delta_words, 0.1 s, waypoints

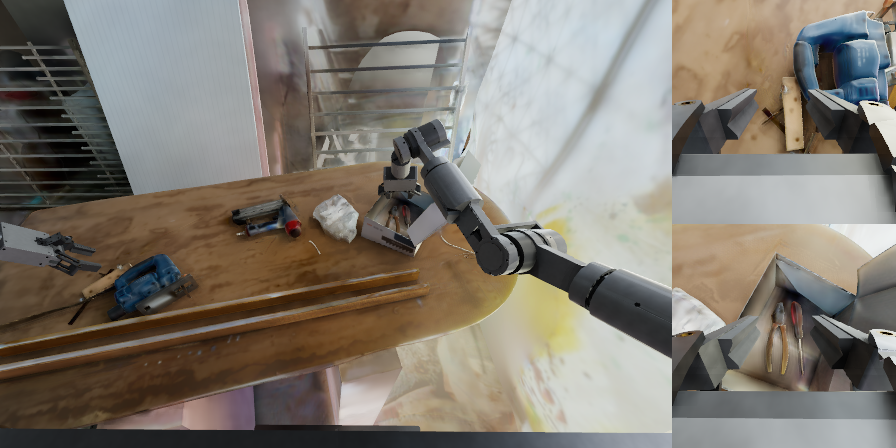R 210 637 749, 19 83 53, 98 -13 -15, 57. L -710 678 514, 35 86 37, 63 8 -77, 55. Base. Camera 789, 0 72 69, 100 0 0

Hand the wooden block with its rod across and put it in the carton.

R right 0 tipaway 0 open 2 L left 33 down 21 near 46 tipnear 3 ccw 8 tipright 2 open 1
